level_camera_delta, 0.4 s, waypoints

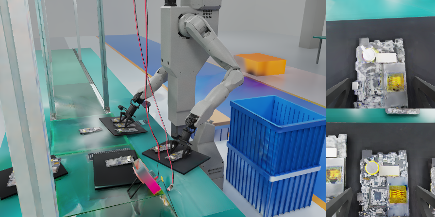R -290 847 2005, -54 79 -31, -50 -1 86, 89. L 84 866 1575, -44 79 -43, -69 1 72, 90. Base. Camera 895, 0 34 94, 100 0 0

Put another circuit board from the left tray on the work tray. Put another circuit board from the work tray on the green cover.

R500511500499501500501 L499505499500500500501 B500500500
